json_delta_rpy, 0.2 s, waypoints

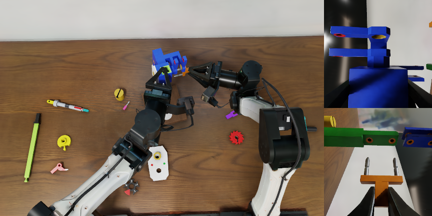R 478 -71 199, 26 97 1, -1 -1 100, 15. L 392 28 322, 97 -23 0, 0 1 -100, 52. Camera 50 42 932, 38 -1 -93, -3 -100 0

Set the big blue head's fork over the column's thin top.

{"right": {"position": {"x": -0.1, "y": 0.0, "z": -0.1}, "rotation": {"roll": 0.0, "pitch": -0.1, "yaw": 0.0}, "grip": 0.00}, "left": {"position": {"x": -2.5, "y": -4.8, "z": 0.7}, "rotation": {"roll": -0.3, "pitch": -0.3, "yaw": -1.1}, "grip": 0.12}}
